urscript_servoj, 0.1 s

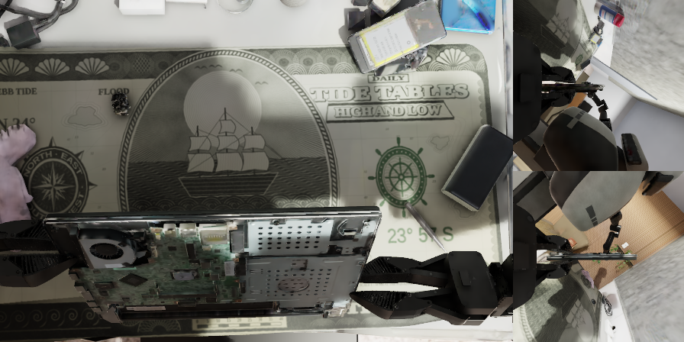R joints -54 -84 115 -113 -77 -28 58, 198 -139 212, 1 100 -1, 82 -2 -58, 18. L joints 8 102 -42 -116 92 -21 -69, 252 207 295, 1 -100 -2, -82 -2 58, 13. Camera 302 1 848, 7 -1 -100, 0 -100 1
servoj([-0.9344, -1.4667, 1.9995, -1.9759, -1.3361, -0.4915, 1.0065]) # right
rq_move(206) # right
servoj([0.1410, 1.7816, -0.7268, -2.0213, 1.6007, -0.3611, -1.2096]) # left
rq_move(219) # left

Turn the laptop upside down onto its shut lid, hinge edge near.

servoj([-0.9403, -1.4582, 2.0002, -1.9758, -1.4263, -0.3553, 1.0563]) # right
rq_move(255) # right
servoj([0.1985, 1.6810, -0.5794, -1.9530, 1.6281, -0.1025, -1.2360]) # left
rq_move(255) # left
